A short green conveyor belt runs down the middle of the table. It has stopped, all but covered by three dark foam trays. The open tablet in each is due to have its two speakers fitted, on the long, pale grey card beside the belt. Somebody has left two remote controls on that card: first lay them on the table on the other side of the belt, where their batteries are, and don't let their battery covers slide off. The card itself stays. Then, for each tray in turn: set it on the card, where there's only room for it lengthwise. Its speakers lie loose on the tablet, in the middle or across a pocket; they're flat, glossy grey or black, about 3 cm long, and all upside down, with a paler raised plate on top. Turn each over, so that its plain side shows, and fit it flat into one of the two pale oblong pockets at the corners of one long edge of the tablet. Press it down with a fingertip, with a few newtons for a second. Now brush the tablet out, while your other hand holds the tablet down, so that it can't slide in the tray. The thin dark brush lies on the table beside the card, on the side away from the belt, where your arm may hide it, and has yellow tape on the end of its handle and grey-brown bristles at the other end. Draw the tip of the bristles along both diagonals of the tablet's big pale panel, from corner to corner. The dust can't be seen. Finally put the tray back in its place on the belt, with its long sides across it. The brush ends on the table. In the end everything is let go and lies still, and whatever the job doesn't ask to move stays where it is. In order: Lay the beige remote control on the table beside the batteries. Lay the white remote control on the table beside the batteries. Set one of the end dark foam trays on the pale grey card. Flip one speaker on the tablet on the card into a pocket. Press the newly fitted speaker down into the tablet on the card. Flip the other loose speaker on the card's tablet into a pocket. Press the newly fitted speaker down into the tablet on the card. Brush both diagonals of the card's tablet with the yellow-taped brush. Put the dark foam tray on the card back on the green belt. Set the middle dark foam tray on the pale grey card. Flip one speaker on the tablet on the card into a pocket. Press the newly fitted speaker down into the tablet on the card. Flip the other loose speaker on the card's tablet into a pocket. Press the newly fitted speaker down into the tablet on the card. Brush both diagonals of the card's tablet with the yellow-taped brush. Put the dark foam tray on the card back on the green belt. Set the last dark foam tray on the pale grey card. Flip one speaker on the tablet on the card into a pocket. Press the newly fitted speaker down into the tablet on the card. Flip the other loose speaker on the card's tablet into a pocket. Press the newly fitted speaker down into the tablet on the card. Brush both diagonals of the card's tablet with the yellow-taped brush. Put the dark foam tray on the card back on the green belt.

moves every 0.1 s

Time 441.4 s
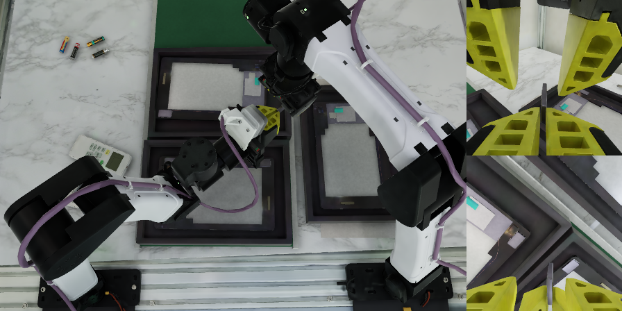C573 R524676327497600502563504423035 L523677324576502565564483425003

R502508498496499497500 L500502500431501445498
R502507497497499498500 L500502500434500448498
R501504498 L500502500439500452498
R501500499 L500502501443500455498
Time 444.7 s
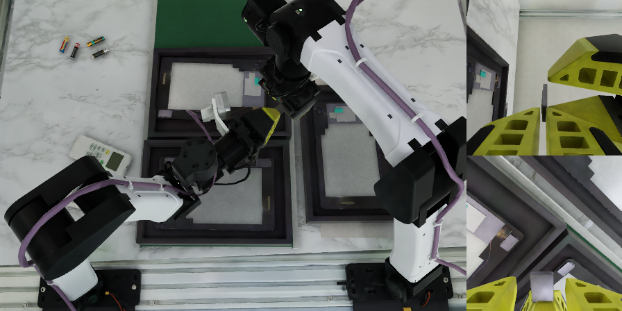C573 R525678326500600499564500423035 L523677323577503564502400503003

hold
hold
R500500501500500500474
R500500501500500500474
R500500501500500500486
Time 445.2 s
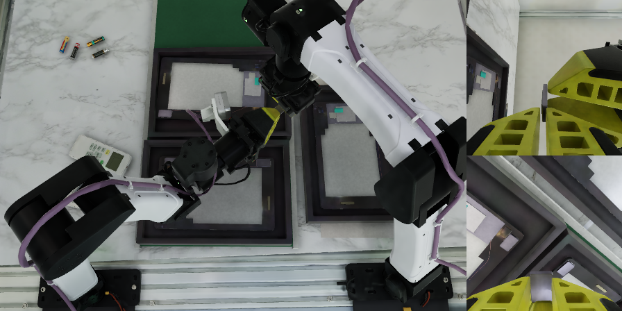C573 R525678326500600499564500423015 L523677323577503564502400502003

R500500501500500500495
R499500501500500500495
R499500501500500500495
R499500501500500500504
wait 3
L500500500500500500518
L500500500500500500518
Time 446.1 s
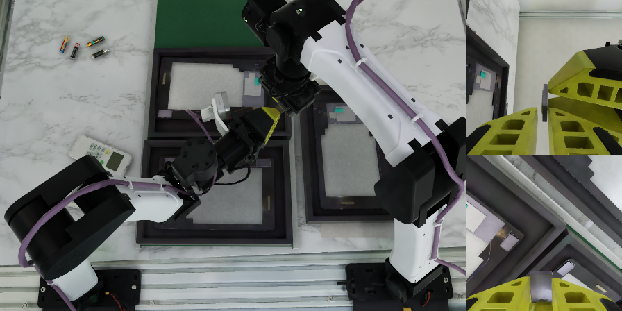C573 R525677326499600500564500423015 L523677323577503564502400502013

L500500500500500500513
hold
R501502499
R501502499
R501502499
R501502499
R512503506 L494498495
R524503513500499499500 L487497490
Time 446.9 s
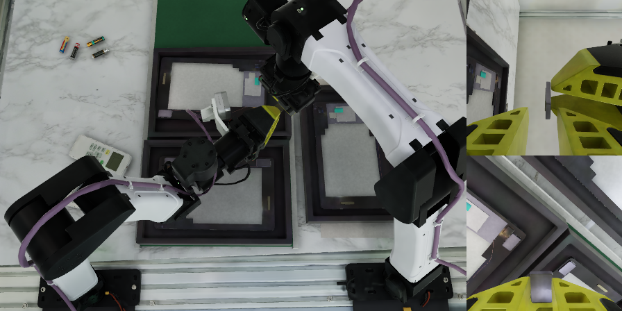C573 R526677327499600500564501423015 L523678323577504564503400503020

R543509500503490496500 L480495484
R556514484506481493500 L475490479
R560515466510472491500 L475481478502500497500
R557507467517467492500 L475480479502500497500
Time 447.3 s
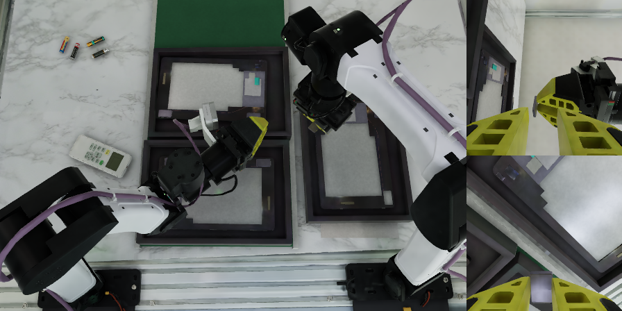C573 R544683317506600498574494433015 L517678318577506564504400504020

R555508469520464492500 L478484482
R557512472520464491500 L480488484
R558516473520464489500 L487492489
R557516473520464488500 L491496493
